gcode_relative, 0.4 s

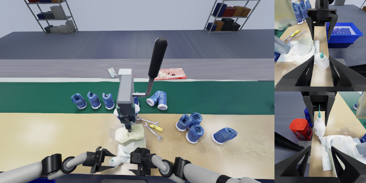R 252 -121 104, 3 82 -57, 100 -2 1, 63. L 250 -28 114, 0 -86 -51, -100 0 0, 42. Camera 172 -161 739, 65 3 -76, 2 -100 -2

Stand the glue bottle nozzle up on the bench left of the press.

T1 G91 G1 X3.8 Y-45.2 Z9.4 A-2.3 B-0.2 C-1.3 S65.4
T2 G91 G1 X7.6 Y39.2 Z1.5 A-0.3 B-0.4 C2.0 S0.0
